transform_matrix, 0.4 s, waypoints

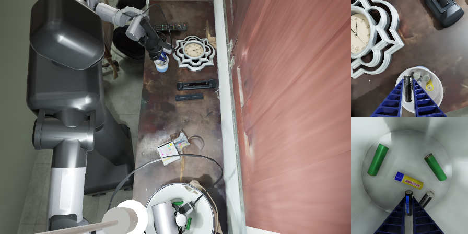R 224 -523 52, 10 -1 -100, 45 -89 5, 13. L 342 302 71, 41 -7 -91, -59 -78 -21, 19. Camera 251 -472 1117, 7 37 -93, 98 -19 0
right matrix: 0.889 0.448 0.096 0.224 0.451 -0.893 -0.009 -0.523 0.082 0.051 -0.995 0.052; gripper: 0.013
left matrix: 0.692 -0.591 0.415 0.342 -0.624 -0.779 -0.069 0.302 0.364 -0.211 -0.907 0.071; gripper: 0.019

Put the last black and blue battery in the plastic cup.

right matrix: 0.922 0.327 0.205 0.243 0.333 -0.943 0.005 -0.505 0.195 0.064 -0.979 0.207; gripper: 0.000
left matrix: 0.700 -0.580 0.416 0.337 -0.597 -0.795 -0.103 0.295 0.391 -0.177 -0.903 0.108
